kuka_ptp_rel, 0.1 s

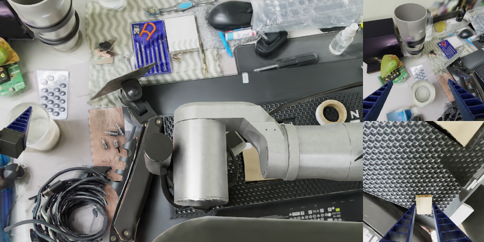R joints -63 -23 74 -105 -57 87 53, 227 19 62, 0 1 -100, -77 -64 -1, 33. L joints 25 37 26 -141 57 60 95, 334 318 223, 76 -23 -61, -26 -96 3, 103. Camera 144 25 896, 24 1 -97, 3 -100 0

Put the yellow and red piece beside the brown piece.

R: PTP_REL {A1 -0.01, A2 0.13, A3 -0.03, A4 0.13, A5 0.04, A6 0.02, A7 0.02}
R: GRIP(18.6)
